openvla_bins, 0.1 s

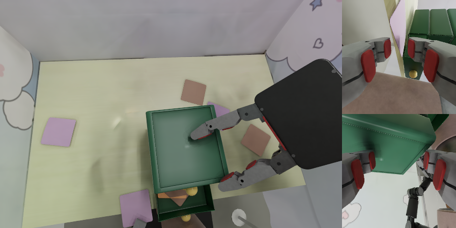R 93 105 382, -66 50 56, 44 86 -25, 106. L -100 356 537, 37 -75 55, 23 -50 -84, 41. Camera 629, 12 -27 -95

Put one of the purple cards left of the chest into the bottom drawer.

128 128 128 128 128 128 254 128 125 128 130 129 128 87
